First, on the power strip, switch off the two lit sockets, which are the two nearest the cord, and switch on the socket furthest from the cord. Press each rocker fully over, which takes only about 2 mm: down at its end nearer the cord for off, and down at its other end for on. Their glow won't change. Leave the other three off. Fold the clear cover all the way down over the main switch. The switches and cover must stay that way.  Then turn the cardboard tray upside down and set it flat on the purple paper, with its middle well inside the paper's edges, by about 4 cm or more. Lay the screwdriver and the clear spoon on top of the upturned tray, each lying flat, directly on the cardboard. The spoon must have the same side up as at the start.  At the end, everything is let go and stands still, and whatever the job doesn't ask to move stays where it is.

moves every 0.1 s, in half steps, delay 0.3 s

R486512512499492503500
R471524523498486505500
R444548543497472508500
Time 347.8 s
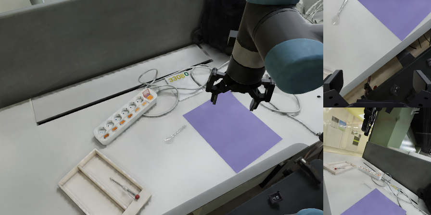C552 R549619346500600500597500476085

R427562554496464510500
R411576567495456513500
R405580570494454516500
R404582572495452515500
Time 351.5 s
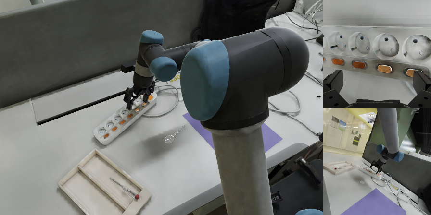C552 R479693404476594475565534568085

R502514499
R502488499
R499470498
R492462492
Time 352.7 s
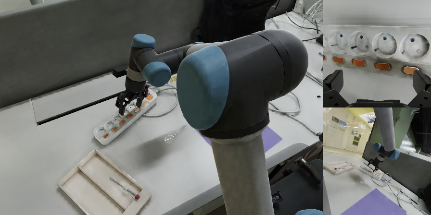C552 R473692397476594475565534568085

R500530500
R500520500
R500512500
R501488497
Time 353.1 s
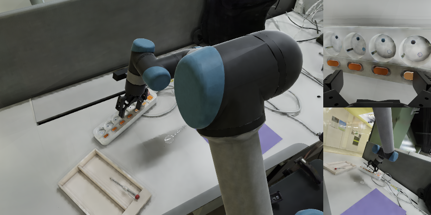C552 R472696397476594475565534568085

R499470498
R489458485
R479458474
R449470441
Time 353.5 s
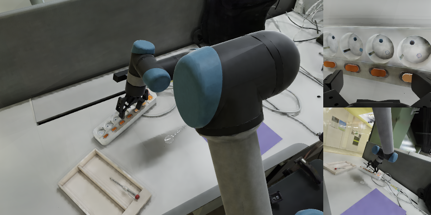C552 R472697397476594475565534568085

R427482418
R409494395
R406496394
R408496398
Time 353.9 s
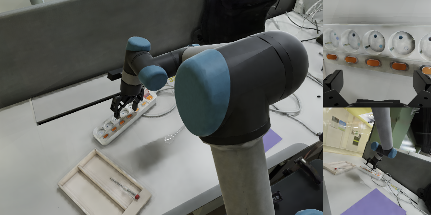C552 R467691390476594475565534568085

R412496402
R433496426
R453496448
R477496477
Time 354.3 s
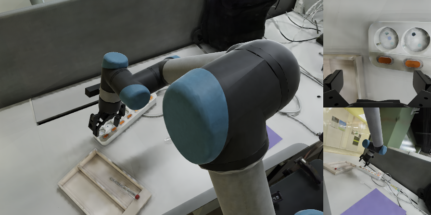C552 R450690371477594475565534568085

R490498491
hold
hold
R492510506
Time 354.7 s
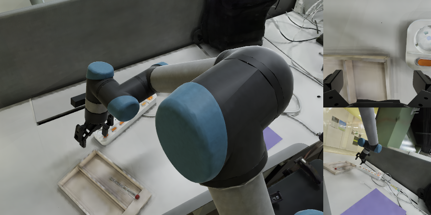C552 R443690362477594475565534568085

R486520512
R486528512
R492530508
R498530501
R498530501
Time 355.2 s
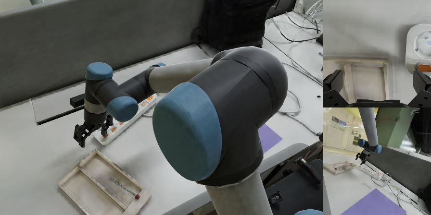C552 R441692363476594475565534568085

R500528500
R500528500
R502518499
R502510499
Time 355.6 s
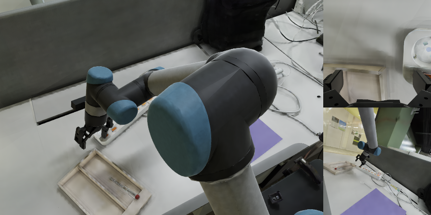C552 R440697364476594475565534568085

R501486497
R501468497
R506452508
R511448521
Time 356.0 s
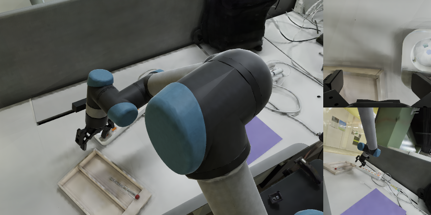C552 R440699364476594475565534568085

R537456563
R559466595
R579476623
R581476627
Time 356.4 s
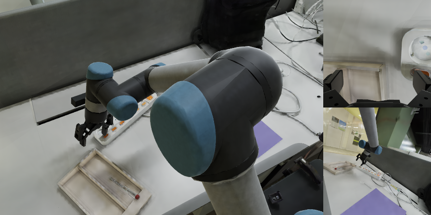C552 R442692366477594475565534568085

R584478630
R583478628
R582482630
R580486631
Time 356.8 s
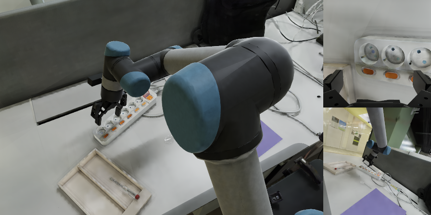C552 R455688386476594475565535568085

R571504618
R560518603
R547534550
R538536508
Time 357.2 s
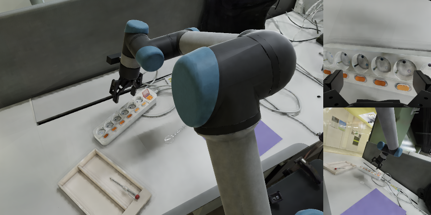C552 R469685409476594475565534568085

R538530471
R541516468
R543508467
R539506473
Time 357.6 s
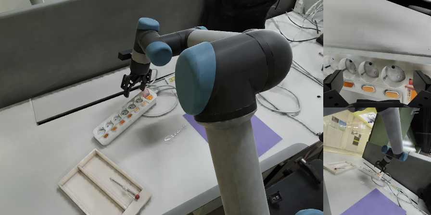C552 R477690417476594475565535568085

R525516487
R512524497
R503520503
R503510503
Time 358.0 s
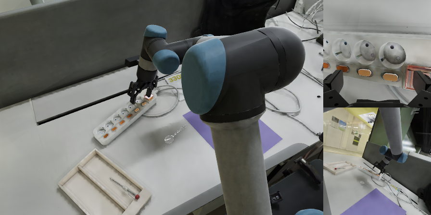C552 R483693411476594475565535568085

R504484500
R503466501
R508442492
R511430489
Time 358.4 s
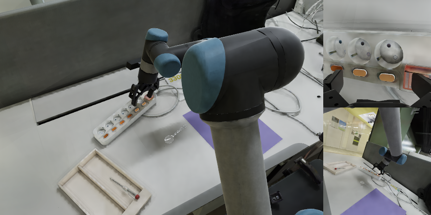C552 R483696411476594475565534568085

R515410479
R517398478
R516412480
R514436486
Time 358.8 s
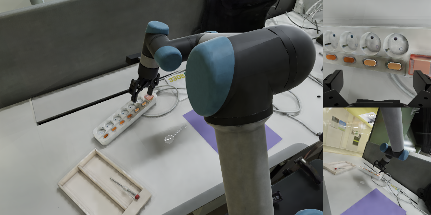C552 R484686409476594475565535568085

R508470494
R506484498
R505496502
R505496502
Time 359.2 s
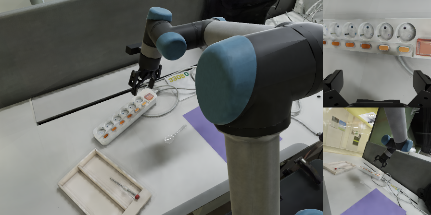C552 R486672406476594475565535568085

R504496500
hold
hold
hold
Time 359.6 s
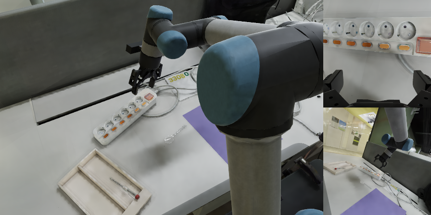C552 R487672406476594475565535568085

hold
R496504480501500497460
R492508460501498493460
R482518421504494488460
R474522396505492485465
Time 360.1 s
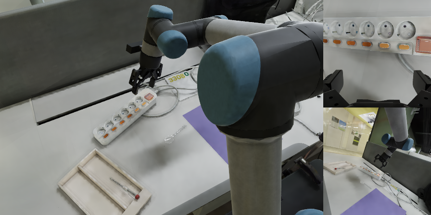C552 R487671405476594475565534568085

R470528370506492482481
R468528366506492482489
R469530363507490480500
R467530364507490480500
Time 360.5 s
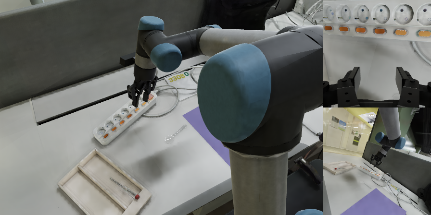C552 R484675391484596476565528571040

R467528362507490480500
R467528362506490482500
R467528362506490482500
R469530361508490482500
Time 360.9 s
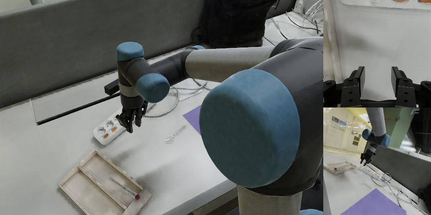C552 R479680367498598479563517575034

R470528370508490482500
R473526377506490482500
R478520410504494488500
R484518431502496490500
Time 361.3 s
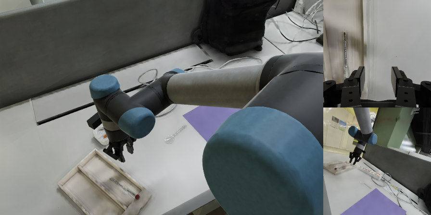C552 R473685342511598484560507580034

R493512466
R497508482
R500504496
R500504496
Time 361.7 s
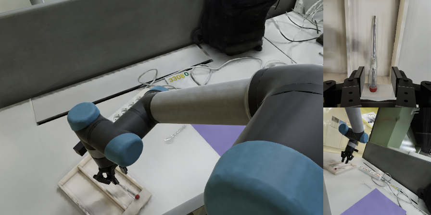C552 R470688327518597487557500582034

R501504497
hold
hold
hold
hold
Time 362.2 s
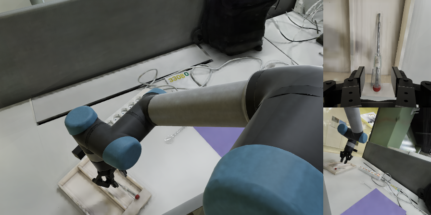C552 R470688326519597487557500582034

R507520495500502500500
R515540489500504500500
R520562485500506500500
R520570485
R516560491
R511544495
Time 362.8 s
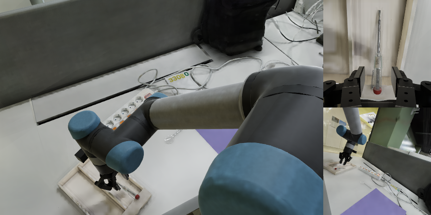C552 R471693324519597487558500581034

R504518500
R501508502
hold
hold
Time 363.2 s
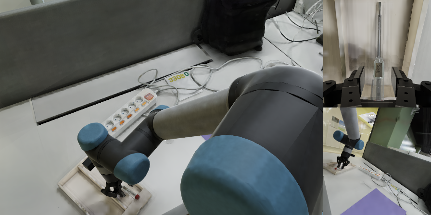C552 R474703322519597486559500581034

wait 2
R499498503501502502466
R501498502501500502466
R500496500500500500467
R500496500500500500482
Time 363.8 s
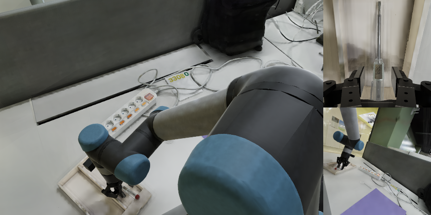C552 R474703322519597486559500581034

R500496500500500500487
R500498500500500500487
R502476504501500502487
R503456507
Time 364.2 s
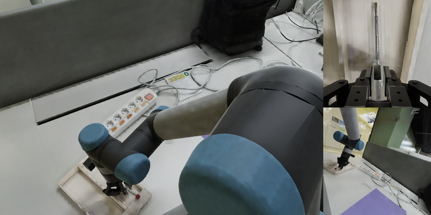C552 R474703322519597486559500580014

R527444539511504515490
R547446567518506523490
R560490583523506529490
R554532579520504526490
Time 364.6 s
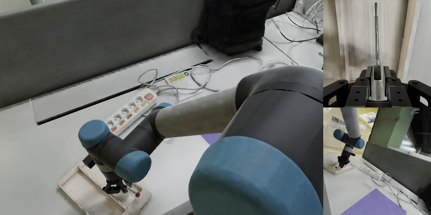C552 R475698324517598487560500580014

R536564550511502515490
R520562526504502505490
R504550505
R504538500
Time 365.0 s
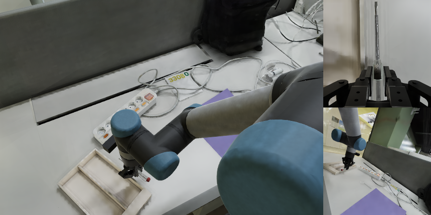C552 R484698337501600499562500578014

R502518499
R502508499
R502502499
hold
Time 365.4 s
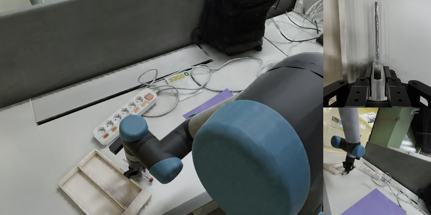C552 R485706339500600500563500578014

R502502499500500500519
R502500499500500500519
R500498500500500500519
R500496500500500500511
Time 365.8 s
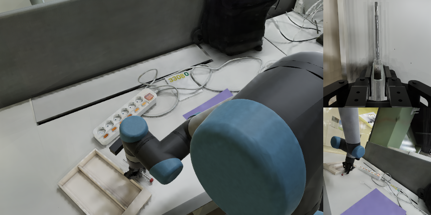C552 R485706339500600500563500578014

R500476500
R500456500
R491424493
R481406486
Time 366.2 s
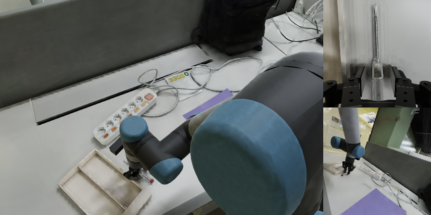C552 R485706339500600500563500578032

R443428457
R411466433
R389496414
R389498414
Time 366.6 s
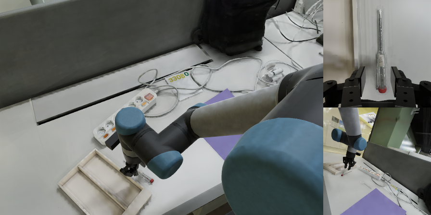C552 R483693337500600500563500578032

R390498413
R390500413
R397500419
R404502425
